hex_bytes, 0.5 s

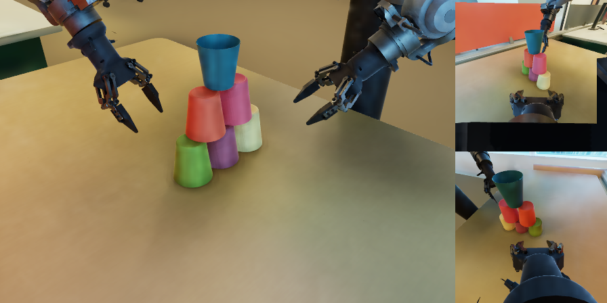R -152 399 676, 53 81 -26, -44 0 -90, 83. L 146 401 709, -77 63 -11, -14 0 99, 89. Camera 496, 0 58 82, 100 0 0

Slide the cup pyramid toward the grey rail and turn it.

8AF86E91C84083D7AD13983093B98177A7F184F000
